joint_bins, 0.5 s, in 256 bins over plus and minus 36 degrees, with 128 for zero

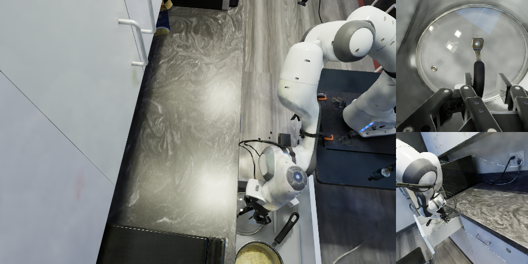R joints -7 63 48 -109 -89 142 66, 472 427 -120, 23 13 -97, -50 87 0, 36. Camera 667 629 939, 3 -45 -89, -100 -7 1

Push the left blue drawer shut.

121 119 135 118 132 126 128 103
